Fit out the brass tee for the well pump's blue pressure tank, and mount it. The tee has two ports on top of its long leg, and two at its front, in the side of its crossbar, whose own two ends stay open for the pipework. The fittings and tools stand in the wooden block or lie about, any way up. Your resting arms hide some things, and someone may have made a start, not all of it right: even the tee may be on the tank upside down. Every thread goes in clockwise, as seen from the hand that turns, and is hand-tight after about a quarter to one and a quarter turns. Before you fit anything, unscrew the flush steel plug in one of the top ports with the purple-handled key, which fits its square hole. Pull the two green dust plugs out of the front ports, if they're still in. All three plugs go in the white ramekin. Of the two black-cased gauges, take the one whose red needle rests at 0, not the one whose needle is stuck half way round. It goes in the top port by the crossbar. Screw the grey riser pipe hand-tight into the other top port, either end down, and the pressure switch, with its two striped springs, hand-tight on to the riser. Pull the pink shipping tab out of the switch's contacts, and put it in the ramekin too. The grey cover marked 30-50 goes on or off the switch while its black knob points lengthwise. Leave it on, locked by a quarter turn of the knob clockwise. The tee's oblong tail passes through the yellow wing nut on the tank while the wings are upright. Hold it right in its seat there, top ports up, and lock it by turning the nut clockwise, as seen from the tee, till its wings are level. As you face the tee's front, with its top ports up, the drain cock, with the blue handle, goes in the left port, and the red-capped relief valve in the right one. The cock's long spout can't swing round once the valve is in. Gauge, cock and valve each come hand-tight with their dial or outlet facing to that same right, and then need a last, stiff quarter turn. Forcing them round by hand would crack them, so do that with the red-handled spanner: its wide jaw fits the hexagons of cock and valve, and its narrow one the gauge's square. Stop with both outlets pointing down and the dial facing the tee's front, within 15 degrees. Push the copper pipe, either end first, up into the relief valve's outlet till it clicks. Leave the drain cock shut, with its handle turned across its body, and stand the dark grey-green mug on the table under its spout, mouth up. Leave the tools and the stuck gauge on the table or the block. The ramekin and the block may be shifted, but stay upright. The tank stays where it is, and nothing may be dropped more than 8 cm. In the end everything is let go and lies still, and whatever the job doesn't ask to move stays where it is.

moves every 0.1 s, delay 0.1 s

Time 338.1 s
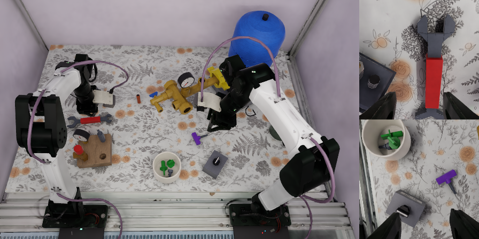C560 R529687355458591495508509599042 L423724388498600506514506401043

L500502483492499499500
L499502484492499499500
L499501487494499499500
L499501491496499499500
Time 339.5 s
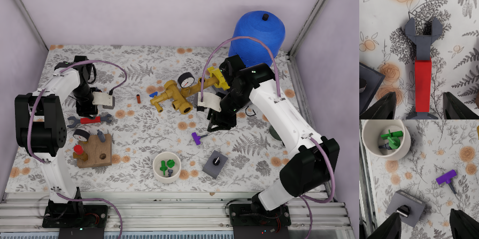C560 R529687355458591495508509599042 L424726385502600502515502401043

L501523499
L501520499
L501518499500502500500
L501516499
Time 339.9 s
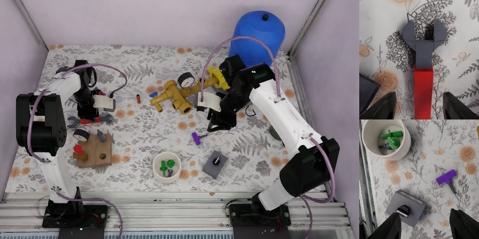C560 R529687355458591495508509599042 L424730385503600503516503401043

L502516498
L502516497
L502516495498502500500
L502516495
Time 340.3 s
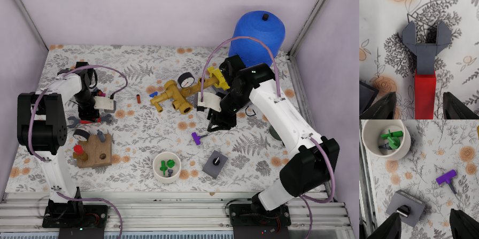C560 R529687355458591495508509599042 L424732385503600503516503401043

L502513495
L502511495
L502508496
L502508496
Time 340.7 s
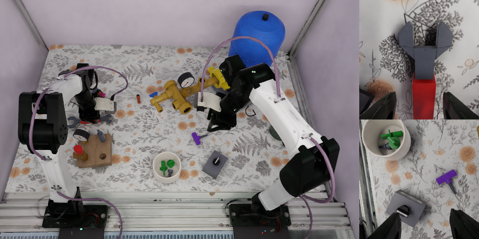C560 R529687355458591495508509599042 L424734385503600502516502401043

L502508495
L502508495
L501507496
L501503499
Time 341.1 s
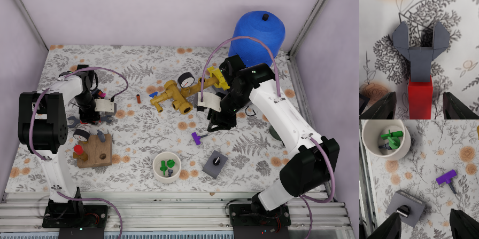C560 R529687355458591495508509599042 L424736384503600502516501401043

L500501501500501500460
L500501500500501500460
L500500499500501500471
L500500499500500500482
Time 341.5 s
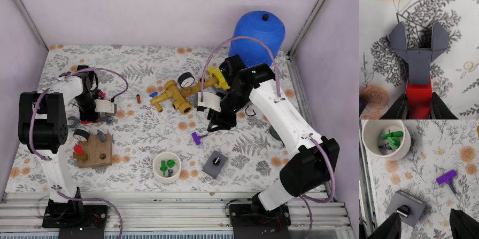C560 R529687355458591495508509599042 L424736384503600502515501401019

L500500499500500500482
L500500499500500500482
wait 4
R494491511501502505500 L502494492496499498490
R487482522503503510500 L504488485493498497490
R487481522503503510500 L504488485492498497490
R484471534506505514500 L510475485491495493490
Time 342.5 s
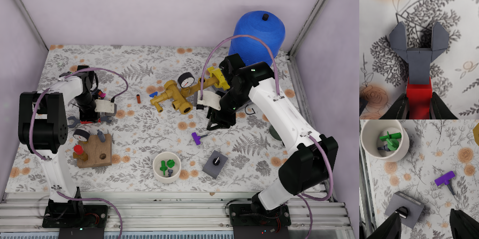C560 R528686357457590496509509599042 L424736383504600501515500401019

R483464543508506516500 L513462491491492490490
R483463545508506516500 L517450501493489486490
R483466541507505515500 L520443510495486485490
R486474527505504513500 L517450508495487486490
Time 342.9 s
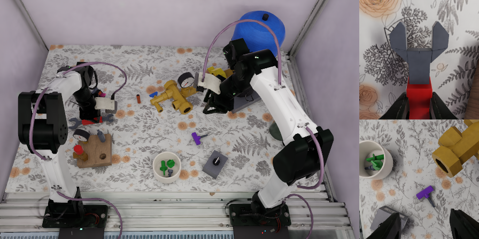C560 R525679368448585504514504599042 L428729382513599494518492402019

R487475523504503512500 L517454506493485485490
R488474524505503512500 L518457505492484483490
R489475524505503511500 L516462505492485485490
R486469534507504514500 L519457509493484483490
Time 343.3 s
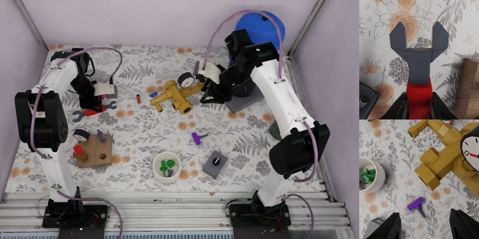C560 R522675375442581507517503599042 L432717386526596495526487404019

R483462544508505517500 L522453511492483481490
R482458549510506518500 L525450515492481478490
R483460546510505518500 L526449516492481476490
R487471528506503513500 L520461508492484481490
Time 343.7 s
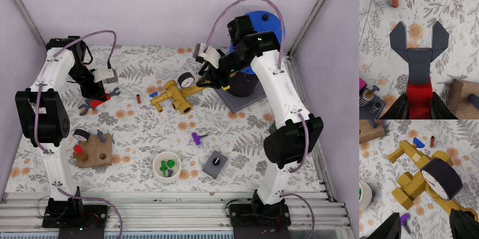C560 R519668387434574515522499598042 L438706392541591496535480409019

R490477516505501510500 L521462508492484481490
R493482508503500507500 L522462510493484479490
R495485504503500506500 L525457518494482477490
R496485504503500506500 L526455523495481475490
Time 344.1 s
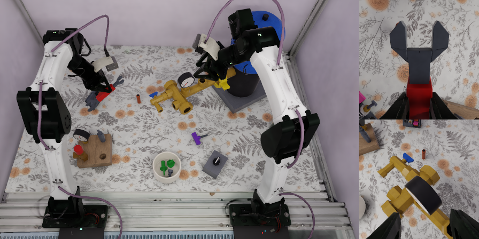C560 R517665391431570518524498597042 L443698396556583499543470415019

R496487504503500505500 L527456525496481474490
R497488503503500504500 L529457525496482473490
R497490503503500503500 L529458527497482472490
R498494502 L529457532499482472490
